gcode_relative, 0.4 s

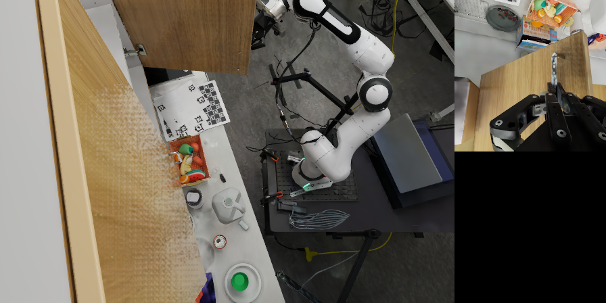R 377 -359 591, 65 55 -53, -64 77 0, 9. Camera 425 383 1474, 0 -33 -94, -100 -1 0

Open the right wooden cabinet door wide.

G91 G1 X3.2 Y-33.2 Z-0.1 A-0.1 B-0.2 C0.0 S0.0
